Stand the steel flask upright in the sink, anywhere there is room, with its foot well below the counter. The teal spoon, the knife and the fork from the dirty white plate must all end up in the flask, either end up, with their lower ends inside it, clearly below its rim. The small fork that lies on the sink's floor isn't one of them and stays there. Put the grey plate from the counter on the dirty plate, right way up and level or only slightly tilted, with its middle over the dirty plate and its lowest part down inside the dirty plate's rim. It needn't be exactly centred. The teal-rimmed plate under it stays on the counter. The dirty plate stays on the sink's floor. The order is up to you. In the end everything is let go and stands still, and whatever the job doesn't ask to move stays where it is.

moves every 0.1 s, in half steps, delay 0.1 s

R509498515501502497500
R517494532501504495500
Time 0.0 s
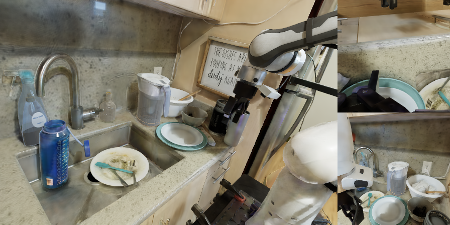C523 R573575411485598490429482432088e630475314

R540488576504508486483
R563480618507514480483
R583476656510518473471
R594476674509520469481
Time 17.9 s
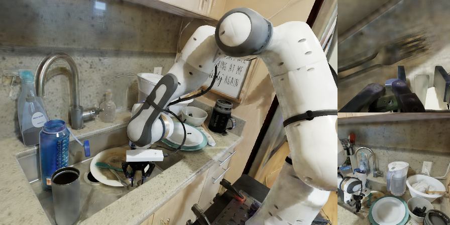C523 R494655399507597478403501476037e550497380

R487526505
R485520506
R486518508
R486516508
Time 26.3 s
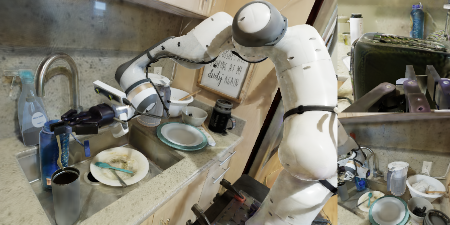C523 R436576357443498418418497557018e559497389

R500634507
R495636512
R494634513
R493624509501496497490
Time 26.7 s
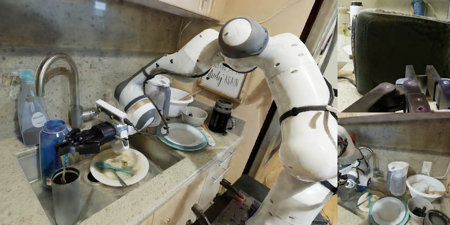C523 R438594359443498418418497557018e555506394

R496616505500496496490
R496592500500496496490
R496572498500494496490
R496548498502494496490
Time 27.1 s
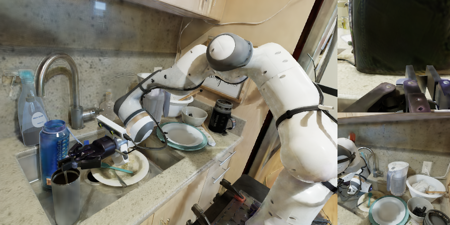C523 R439606359442497418418500558018e552515397

R496532498503494498490
R496522498503494498490
R498520497503494498490
R500520496503494498490
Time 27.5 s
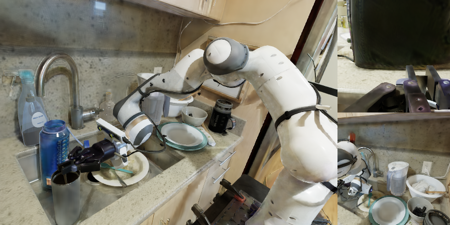C523 R438608360442497418418500558018e551518398

R501522495503494498490
R501518495503494498490
R500512496
R499504498
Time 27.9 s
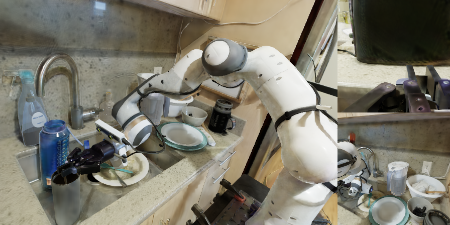C523 R438611359444499417417499556018e550518397

hold
R501496502
R504496502
R503496501
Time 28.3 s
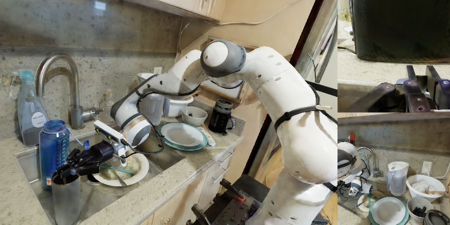C523 R438611359445500417417499555018e549519397

R503496501
R502496499
hold
hold
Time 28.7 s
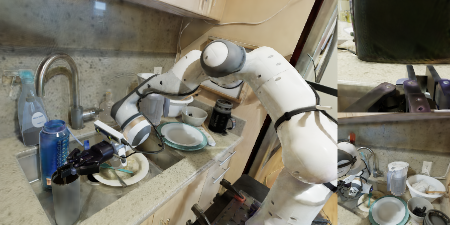C523 R438611359445499416416500555018e549519397

hold
R501498502500502500514
R501498502500502500514
R501498502500502500514
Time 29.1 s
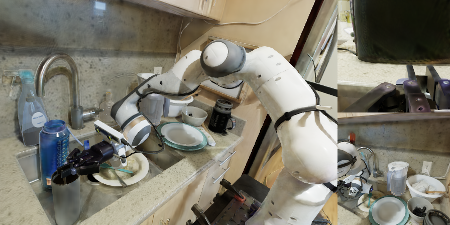C523 R438611359445499416416500555025e549519397

R501498502500502500507
hold
hold
hold
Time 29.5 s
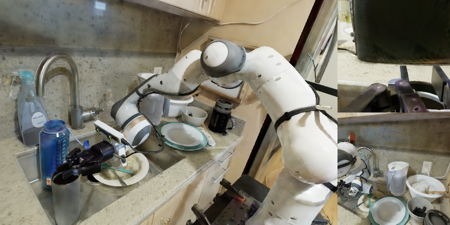C523 R438611359445499417417500555032e550519397

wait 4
R508492509
R515484521
R531472544504498502500
R548462565506492503500
R557472569524476509500
R560486567539462514500
